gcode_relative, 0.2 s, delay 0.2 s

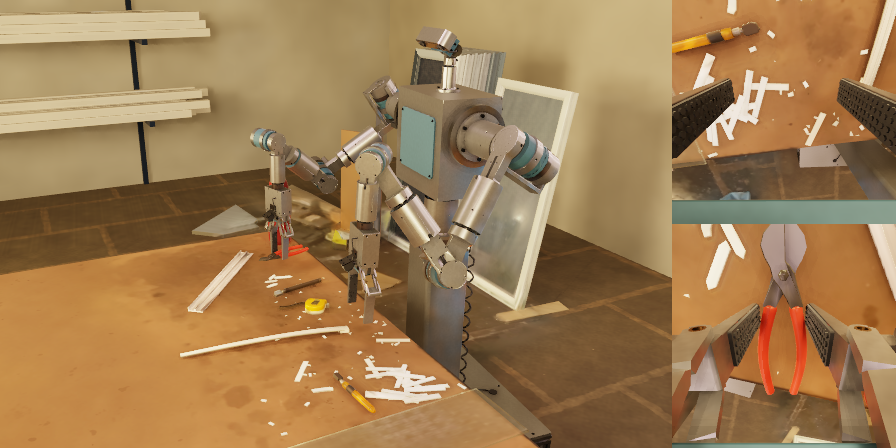R 441 -226 47, 1 0 -100, 38 -92 0, 44. L 421 393 134, 4 -3 -100, -1 -100 3, 92. Camera 947 1676 859, -32 -88 -34, -94 34 0

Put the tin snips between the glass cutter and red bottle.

T1 G91 G1 X-12.3 Y-2.3 Z-1.7 A-0.5 B0.1 C10.0 S0.0
